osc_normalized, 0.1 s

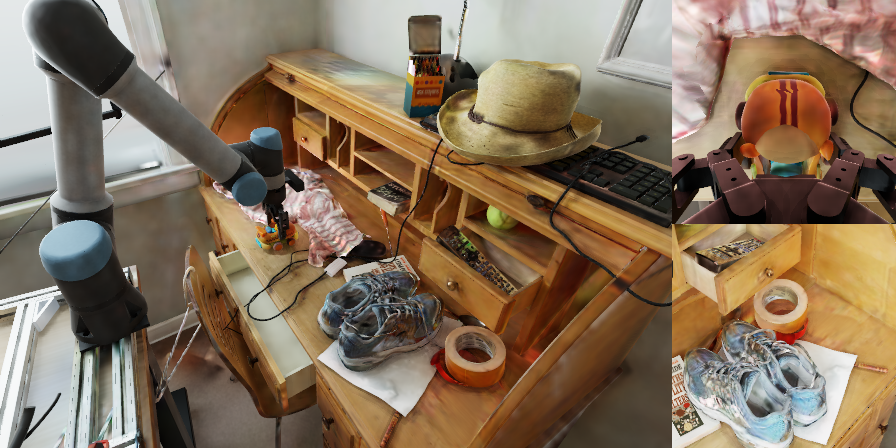R 457 101 187, 0 0 -100, 0 -100 0, 70. Camera 121 -761 856, 43 69 -58, 85 -53 0

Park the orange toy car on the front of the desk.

[0.001, 0.000, 0.003, 0.000, 0.000, 0.000, -0.99]
